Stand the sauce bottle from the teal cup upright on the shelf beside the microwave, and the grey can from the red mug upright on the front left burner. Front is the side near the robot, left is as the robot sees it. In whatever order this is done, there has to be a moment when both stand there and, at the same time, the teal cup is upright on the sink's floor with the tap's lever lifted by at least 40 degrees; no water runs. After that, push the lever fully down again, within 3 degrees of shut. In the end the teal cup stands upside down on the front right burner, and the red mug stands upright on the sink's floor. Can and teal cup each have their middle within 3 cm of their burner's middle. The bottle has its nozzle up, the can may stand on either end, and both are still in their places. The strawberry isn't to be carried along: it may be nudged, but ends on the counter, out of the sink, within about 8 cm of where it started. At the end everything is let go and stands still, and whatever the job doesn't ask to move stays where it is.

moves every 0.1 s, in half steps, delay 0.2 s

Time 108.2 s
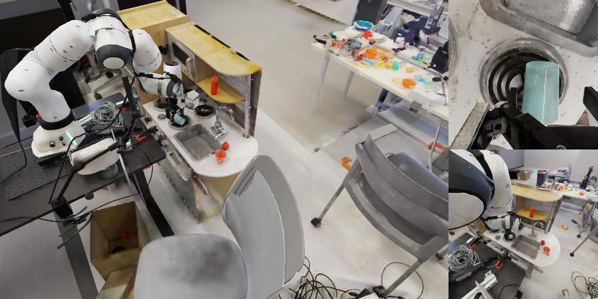C546 R429769570489599504446497416078e396623497

R500524538545510558500
R504522540539510550500
R504516540531510536500
R505510538524510528500
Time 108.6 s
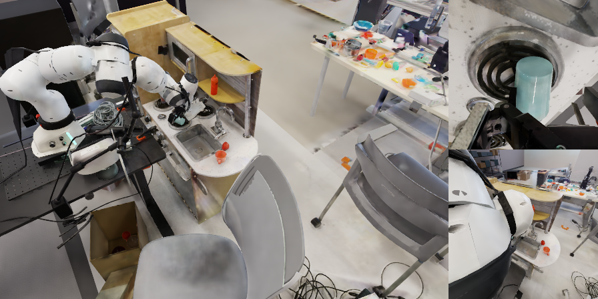C546 R427771569462590522446498416078e399636481

R505504533516508519500
R506498526511508515500
R506494522510508511500
R507494519509508509500
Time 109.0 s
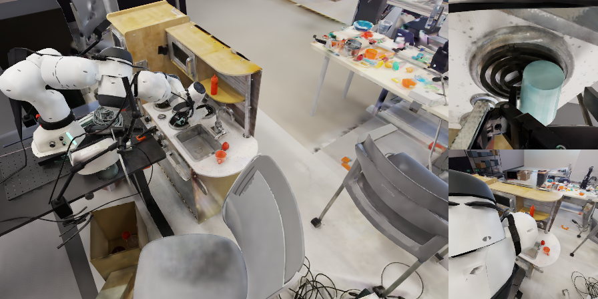C546 R427773571456585528446499416078e399645478

R504496518509508509500
R504498514508506507500
R502502510505504506500
R501502506504504505500
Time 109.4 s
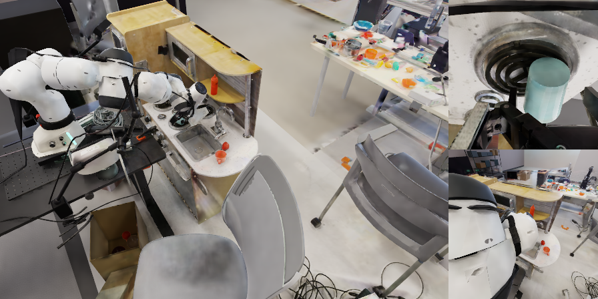C546 R428772573454583531444499417078e399646478

hold
hold
hold
R499496498
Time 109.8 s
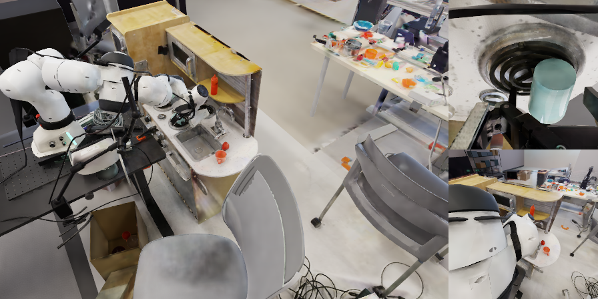C546 R428773574452581534442500418078e399649477

R501496497
R500498496
R500498496
R499500494
